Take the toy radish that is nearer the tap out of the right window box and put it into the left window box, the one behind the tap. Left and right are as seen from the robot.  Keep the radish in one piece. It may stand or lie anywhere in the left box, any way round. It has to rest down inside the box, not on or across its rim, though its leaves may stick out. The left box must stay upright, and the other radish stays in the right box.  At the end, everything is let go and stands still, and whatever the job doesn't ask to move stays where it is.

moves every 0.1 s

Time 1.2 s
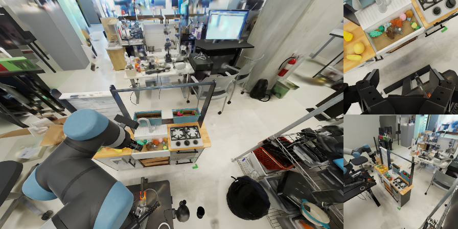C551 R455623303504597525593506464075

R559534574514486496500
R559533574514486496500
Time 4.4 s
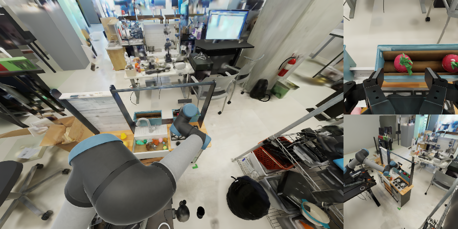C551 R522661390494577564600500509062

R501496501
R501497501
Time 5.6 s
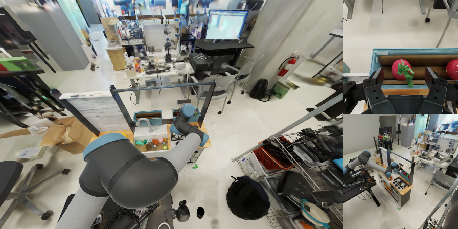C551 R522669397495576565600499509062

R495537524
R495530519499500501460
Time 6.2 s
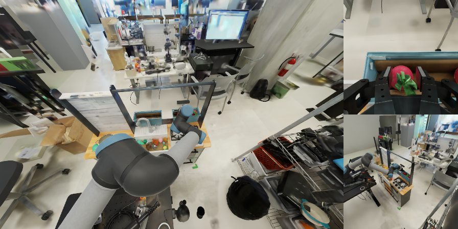C551 R521676403495576565600499509030

R496510501499500501463
R497508500499500501477
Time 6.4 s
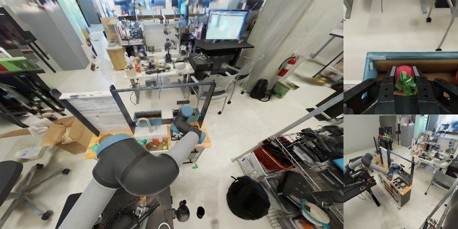C551 R521677403494576565600500509021

R497505499499500501478
R498503498499499500481
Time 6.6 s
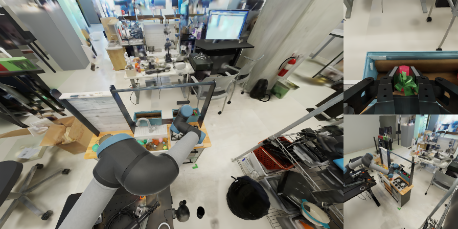C551 R520677404494576564600500509019

R499501498499499500481
R499501498499500500481
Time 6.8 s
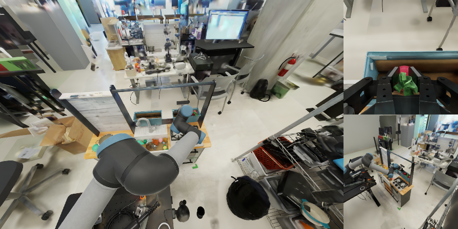C551 R520678404494576564600500509019

hold
hold
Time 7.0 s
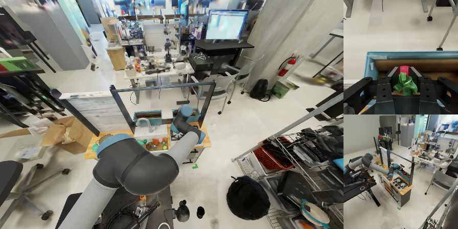C551 R520678403494577564600500509019

hold
R500493499
R500485499
R500472499
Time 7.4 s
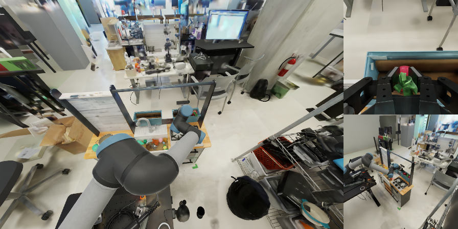C551 R520677403494577564600500509019

R501460499
R496445499
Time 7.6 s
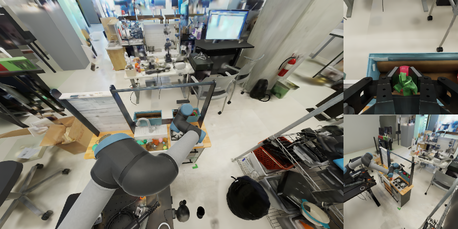C551 R520674403494577563600501509019

R491434499
R468440497
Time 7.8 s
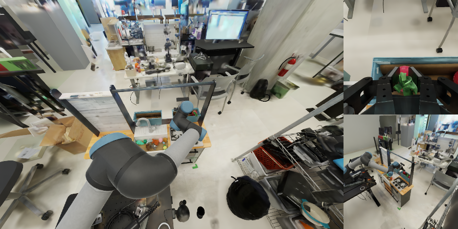C551 R519668403494577563600501509019

R447450495
R428465493
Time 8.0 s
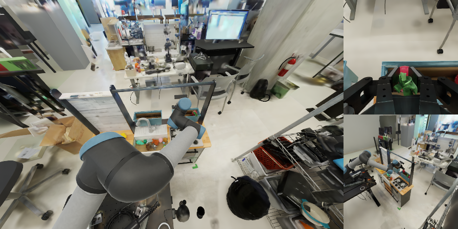C551 R513662403494577563600501509019

R416476492
R411483492
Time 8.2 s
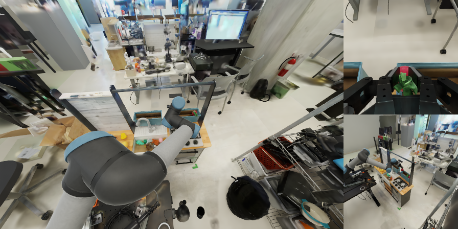C551 R504660402493578563600501509019

R409487491
R413489492
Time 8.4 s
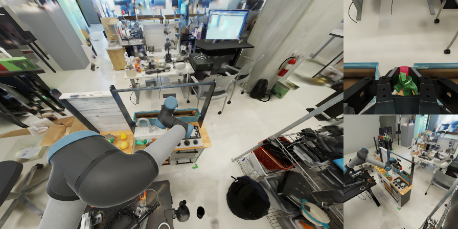C551 R493660401493578563600501509019

R417490492
R425491493
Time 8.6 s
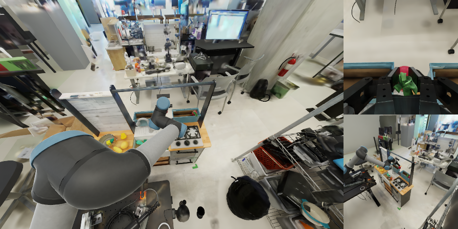C551 R482660400494578563600501509019

R432492493
R443496494
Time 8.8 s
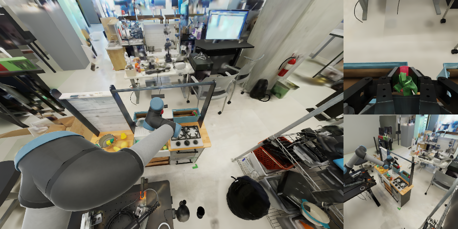C551 R474660399494578563600501509019

R451500495
R465505497
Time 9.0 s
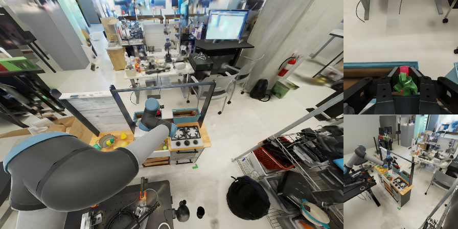C551 R467661398494578563600501509019

R476508498
R486505499
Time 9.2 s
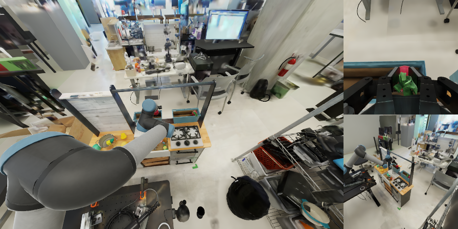C551 R464662398494577563600501509019

R492503499
R496501499
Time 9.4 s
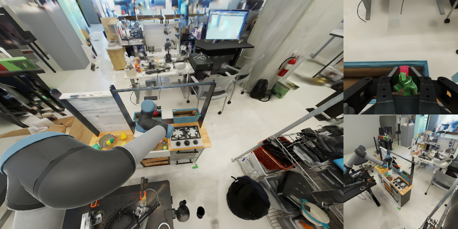C551 R463663398494577563600500509019

hold
R500498500
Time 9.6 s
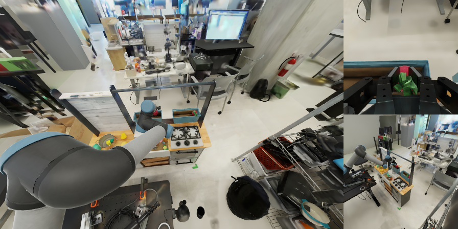C551 R462663398494577563600500509019

R501497500
R501497500
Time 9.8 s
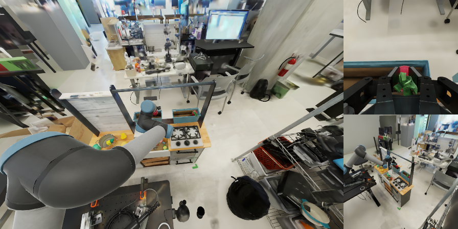C551 R462663398494577563600500509019

R501498500
R501498500
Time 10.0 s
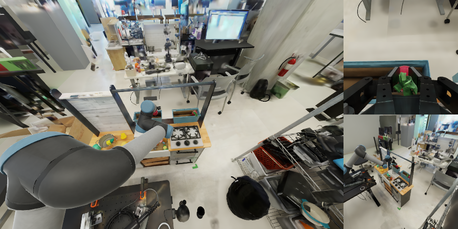C551 R462663398494577563600500509019

R501498500
R501498500
R501498500
R501498500
R501505500
R501512500
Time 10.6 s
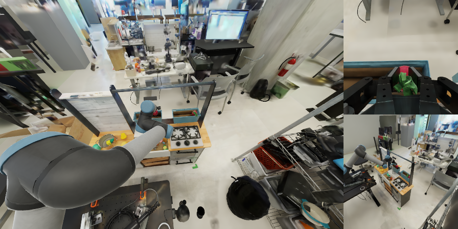C551 R462663398494577564600500509019

R500526500
R500539500
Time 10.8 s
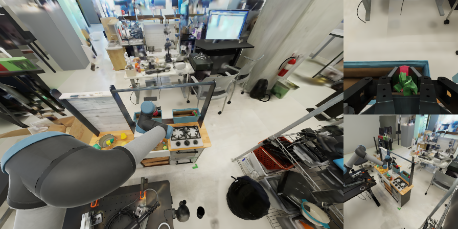C551 R462664398494577564600500509019

R500544500
R500544499
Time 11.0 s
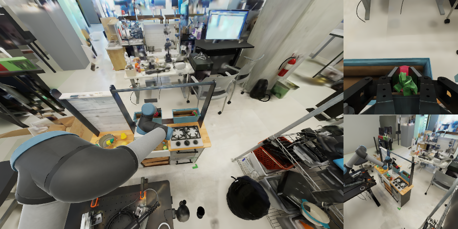C551 R462669398494576564600500509019

R500536499
R500529499
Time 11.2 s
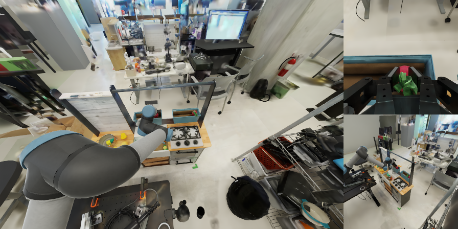C551 R462673398494576564600500509019

R500520499
R500514499
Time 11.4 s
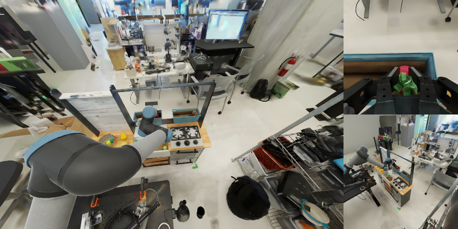C551 R462675398494576564600500509019

R500510499
R500508499
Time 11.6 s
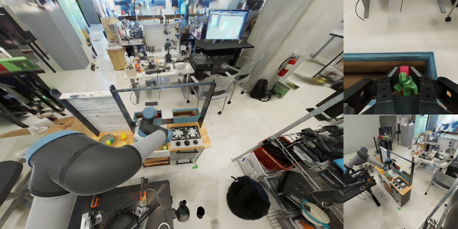C551 R462676398494577564600500509019

R500507499
R500506499
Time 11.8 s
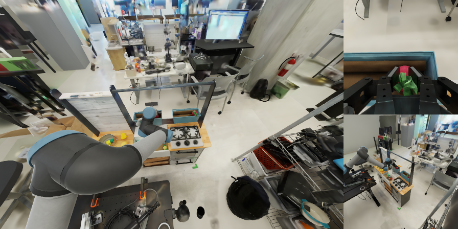C551 R462676398494577564600500509019

R500504500
R500503500
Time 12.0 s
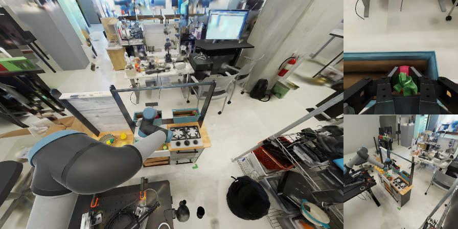C551 R462677398494577564600500509019

hold
hold
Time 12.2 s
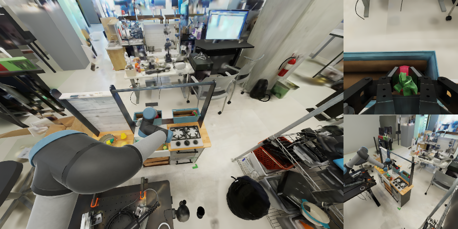C551 R462677398494577564600500509019

R500500500500500500540
R500499500500500500540
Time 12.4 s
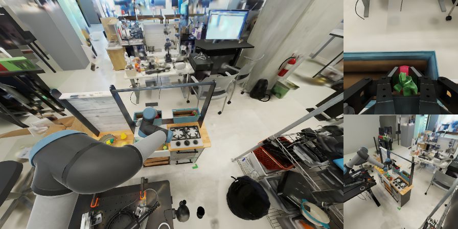C551 R462677398494577564600500509019

R500499499500499500540
R500499499500499500540
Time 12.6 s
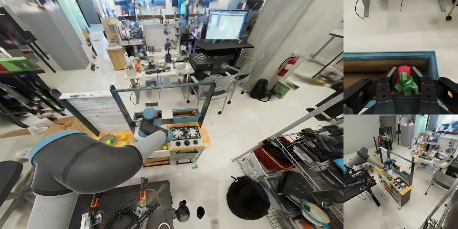C551 R462677398494577564600500509031

R500498498500500500538
R500496497500500500523
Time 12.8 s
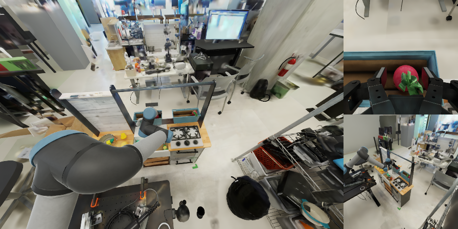C551 R463678398494577564600500509056

R500490492500500500507
R501482488
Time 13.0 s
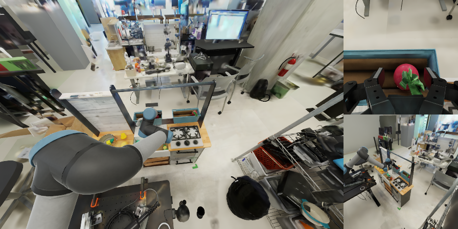C551 R462678397494577563600500509061

R502468478
R503457470
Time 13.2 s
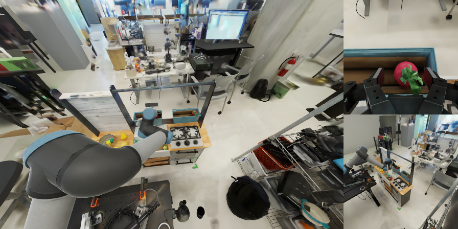C551 R463675395494577563600500509061

R503448462
R503442457
